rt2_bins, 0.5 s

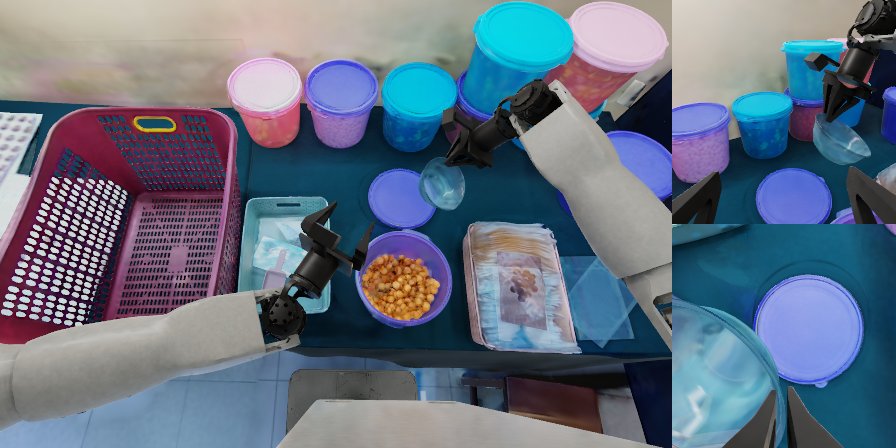R 621 -197 254, 3 48 -88, 97 -22 -8, 6. L 427 37 354, 85 -53 0, -53 -85 0, 77. Base. Head 0 66. Camera 166 61 896, 41 1 -91, 1 -100 0

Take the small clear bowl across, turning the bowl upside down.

0 114 153 160 194 104 112 255 126 127 127 128 129 127 36 128 128 128 128 128
